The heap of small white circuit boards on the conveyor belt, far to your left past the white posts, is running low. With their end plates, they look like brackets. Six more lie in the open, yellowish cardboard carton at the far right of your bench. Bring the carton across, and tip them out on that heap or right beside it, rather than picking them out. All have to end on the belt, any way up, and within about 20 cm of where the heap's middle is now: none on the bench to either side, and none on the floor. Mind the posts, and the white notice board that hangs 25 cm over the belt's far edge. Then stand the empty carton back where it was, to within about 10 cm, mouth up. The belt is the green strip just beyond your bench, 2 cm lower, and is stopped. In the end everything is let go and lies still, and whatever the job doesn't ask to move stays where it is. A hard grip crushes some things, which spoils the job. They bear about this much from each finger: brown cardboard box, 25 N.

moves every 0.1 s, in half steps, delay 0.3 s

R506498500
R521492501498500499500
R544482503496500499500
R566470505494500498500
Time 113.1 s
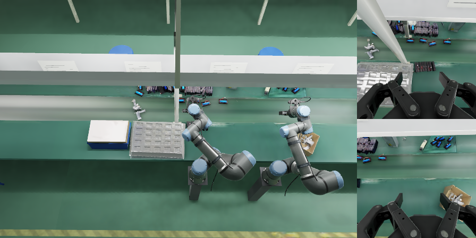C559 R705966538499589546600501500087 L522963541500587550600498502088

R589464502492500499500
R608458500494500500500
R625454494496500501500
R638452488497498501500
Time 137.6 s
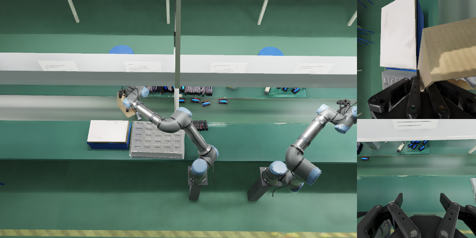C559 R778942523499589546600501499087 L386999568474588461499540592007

L472506513495498513500
L473508511497498514500
L472510513497500514500
L472512513496500516500
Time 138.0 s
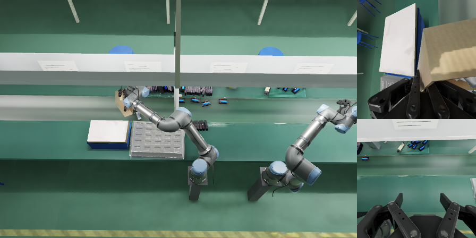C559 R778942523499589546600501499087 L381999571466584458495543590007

L472514513497500514500
L473512516496500516500
L471512515497500514500
L479508512498500512500
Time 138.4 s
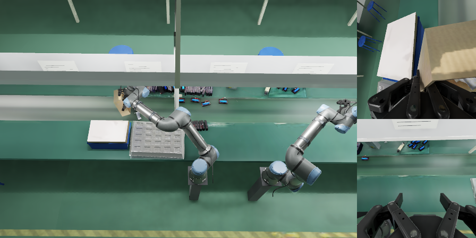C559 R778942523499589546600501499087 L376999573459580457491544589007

L481510510500502511500
L483512513500502513500
L479518516498504516500
L477520517496502516500
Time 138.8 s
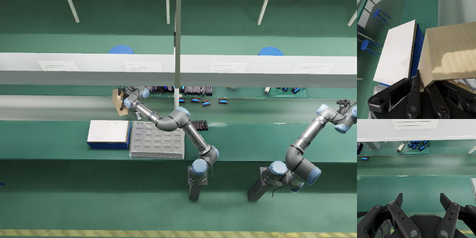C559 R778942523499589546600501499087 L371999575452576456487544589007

L479520516498504516500
L480516514498502512500
L485516514499506515500
L485518518501506515500
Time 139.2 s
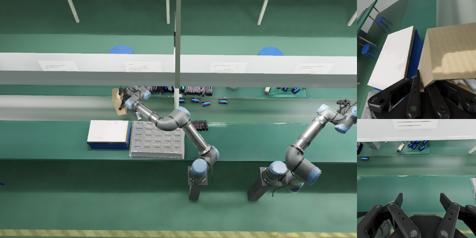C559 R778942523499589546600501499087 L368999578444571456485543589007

L489524519500508519500
L493516514500506513500
L497520514500508513500
L496520516502510513500
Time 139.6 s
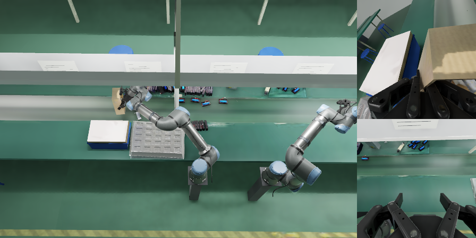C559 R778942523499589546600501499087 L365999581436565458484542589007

L497524520502514518500
L500526519503516516500
L503526520503520516500
L503522516502516513500
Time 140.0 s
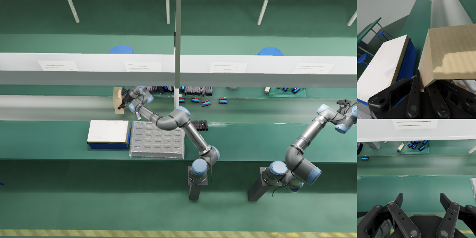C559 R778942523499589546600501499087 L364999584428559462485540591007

L505518517501518515500
L505516515502520518500
L505510510501524522500
L503504503498520523500
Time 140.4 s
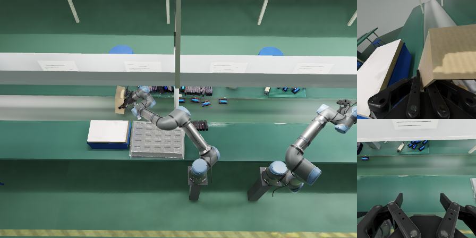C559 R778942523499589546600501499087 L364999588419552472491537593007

L500492494496516522500
L498484487496512522500
L499476480495508520500
L499476478494504517500
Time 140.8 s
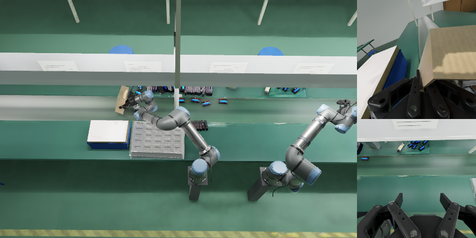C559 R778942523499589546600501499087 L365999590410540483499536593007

L500476477495502515500
L500478477495500515500
L502478477495500513500
L502486484495500509500
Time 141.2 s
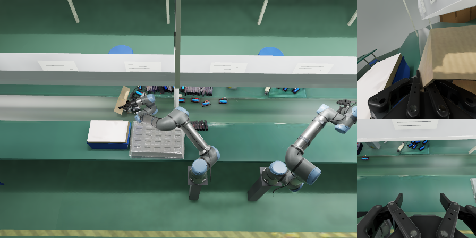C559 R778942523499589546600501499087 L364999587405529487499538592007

L500492489
L499496496
hold
hold
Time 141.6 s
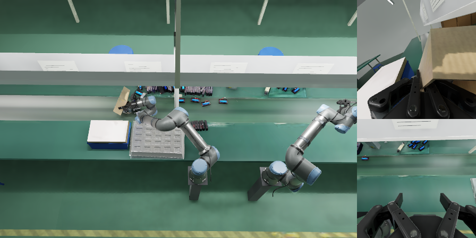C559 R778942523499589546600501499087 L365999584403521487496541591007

hold
L499490491499498502500
L495480483
L494474476496498505500
L494472475496498505500
L497474478496498505500
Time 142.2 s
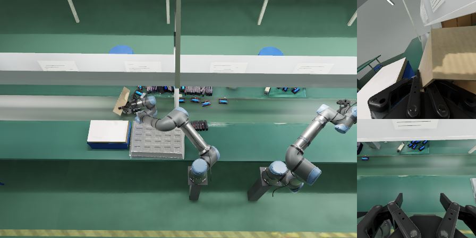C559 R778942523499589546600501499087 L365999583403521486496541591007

L497476478496498505500
L497474478496498505500
L496474475496498505500
L498472476497498503500
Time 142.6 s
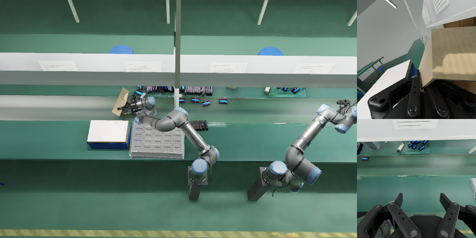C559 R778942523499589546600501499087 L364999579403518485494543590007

L497472478496498505500
L497472478496498505500
L497474478496496505500
L498474476497496503500
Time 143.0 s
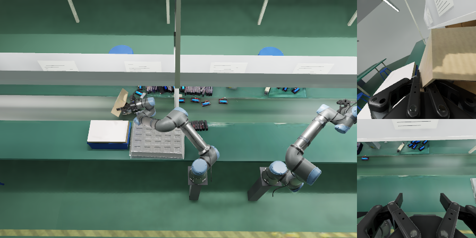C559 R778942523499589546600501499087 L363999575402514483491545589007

L500474477497496503500
L498472476496498505500
L500474477496498505500
L498474476496498505500
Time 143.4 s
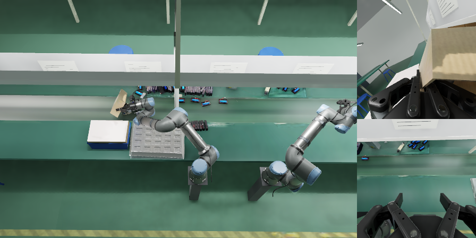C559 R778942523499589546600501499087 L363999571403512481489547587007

L500474477497498503500
L498474476497496503500
L500474477497496503500
L509478480498496495500
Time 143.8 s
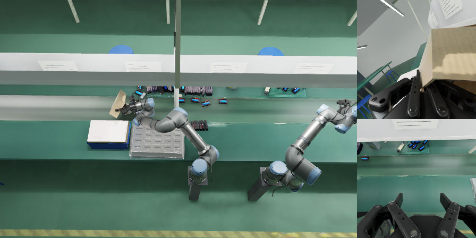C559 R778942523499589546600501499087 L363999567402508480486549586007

L519482483500498487500
L527488484500498481500
L520490490502498488500
L524492494504498484500
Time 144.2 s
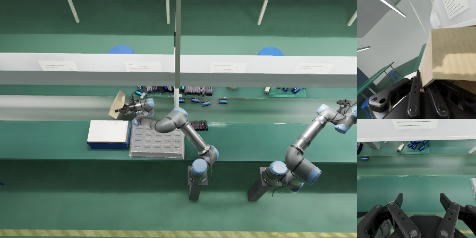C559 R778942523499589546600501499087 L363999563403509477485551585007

L527496495505498480500
L534496493505498474500
L527498495503498480500
L527498495503496480500
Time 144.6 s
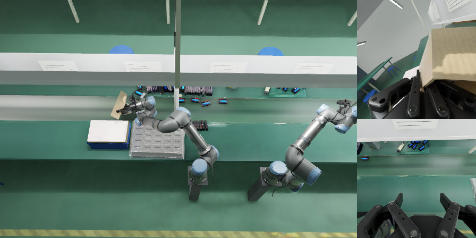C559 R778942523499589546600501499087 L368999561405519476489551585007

L530498494504496478500
L534496493506494477500
L530498494505496480500
L529500496505496480500
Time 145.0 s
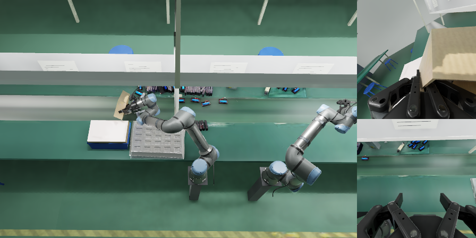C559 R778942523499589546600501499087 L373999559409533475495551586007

L530500494504496478500
L534500493504494476500
L528500493505494480500
L528500493504496478500
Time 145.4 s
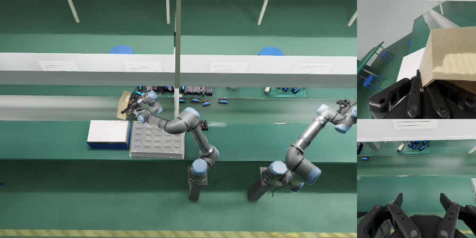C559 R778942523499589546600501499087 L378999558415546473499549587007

L528500493502496475500
L533500491502496471500
L521498495502496482500
L522498493502496482500
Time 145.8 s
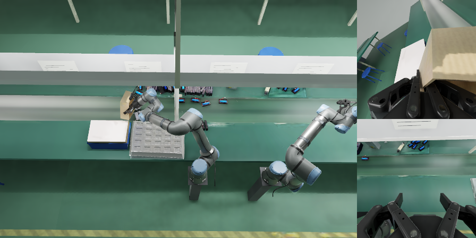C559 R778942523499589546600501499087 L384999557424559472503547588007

L524502494501496479500
L531504490501496473500
L522500493502496482500
L520502492502496482500
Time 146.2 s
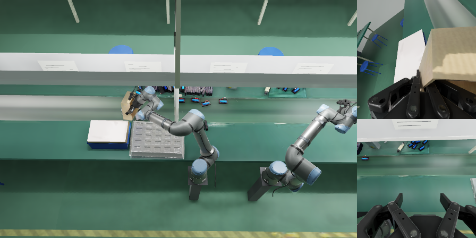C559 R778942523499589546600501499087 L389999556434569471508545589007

L524504492501496479500
L531506490501496473500
L524502494502496482500
L522504493502496482500
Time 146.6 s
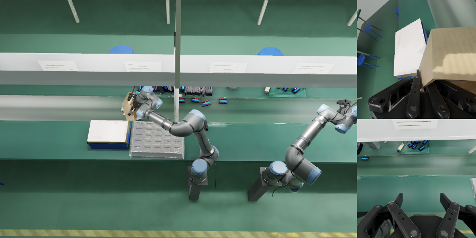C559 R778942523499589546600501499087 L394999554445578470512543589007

L524506492501496479500
L529508489501494473500
L522504491503496480500
L522510491503496480500
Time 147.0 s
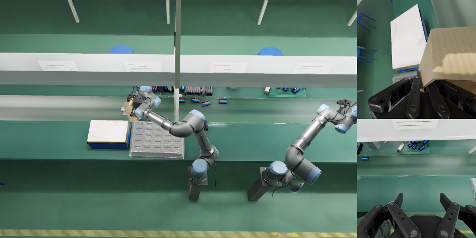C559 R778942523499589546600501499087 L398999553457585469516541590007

L525512490502496477500
L529510489501494473500
L520510492501496479500
L520510492503496480500
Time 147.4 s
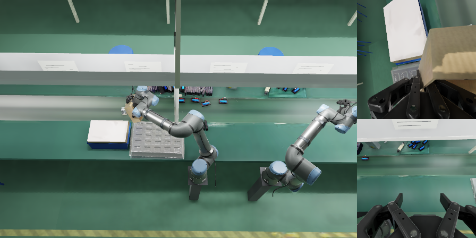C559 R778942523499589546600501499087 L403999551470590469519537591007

L522512491504496478500
L529514489503494473500
L520510492502496482500
L520510492501496479500
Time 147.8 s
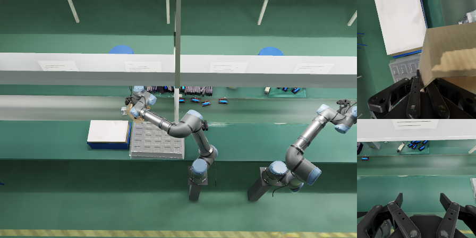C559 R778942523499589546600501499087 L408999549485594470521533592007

L522510491502496477500
L527512489502496471500
L520510492502498482500
L518508492502498477500
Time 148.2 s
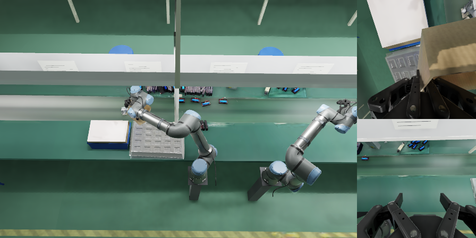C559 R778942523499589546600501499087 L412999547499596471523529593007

L522508491502498475500
L525508490504498470500
L525508490506498472500
L520506490506496470500
